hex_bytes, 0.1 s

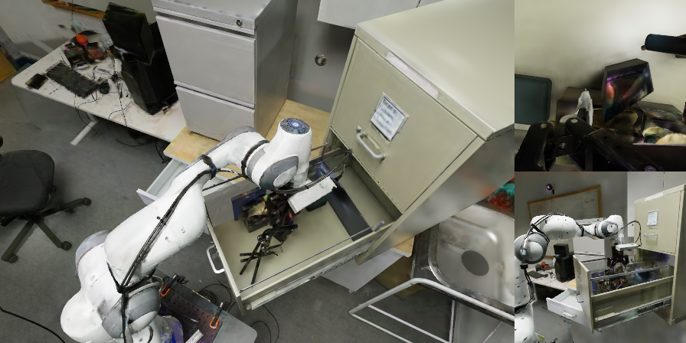R 102 807 409, 4 99 -10, -84 -2 -54, 79. Camera 1117, 0 82 57, 100 0 0

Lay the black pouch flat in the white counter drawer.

7FC80B7FC8117FD7B7011
